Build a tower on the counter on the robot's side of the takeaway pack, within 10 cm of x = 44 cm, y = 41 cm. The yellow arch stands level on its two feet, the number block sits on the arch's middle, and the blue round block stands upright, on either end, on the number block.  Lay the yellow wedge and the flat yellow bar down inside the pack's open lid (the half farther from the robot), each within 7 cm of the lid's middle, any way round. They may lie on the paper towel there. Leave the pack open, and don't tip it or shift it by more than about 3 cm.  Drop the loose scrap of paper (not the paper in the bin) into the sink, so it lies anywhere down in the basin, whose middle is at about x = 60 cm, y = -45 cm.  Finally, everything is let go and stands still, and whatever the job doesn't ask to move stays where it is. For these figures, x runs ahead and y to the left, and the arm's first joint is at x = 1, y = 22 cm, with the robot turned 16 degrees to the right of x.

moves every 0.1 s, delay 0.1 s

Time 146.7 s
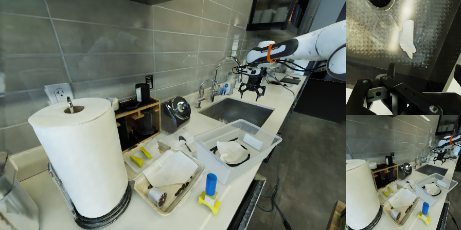C527 R628582464498600500586502449087e635505344

R500501502
R500501502
R500501502
R500501502
R500501502
R500501502
R500501502
R500501502
R500500502
hold
R500499502
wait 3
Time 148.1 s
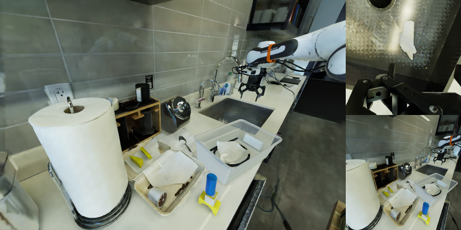C527 R628582464498600501586502450087e635505344

done
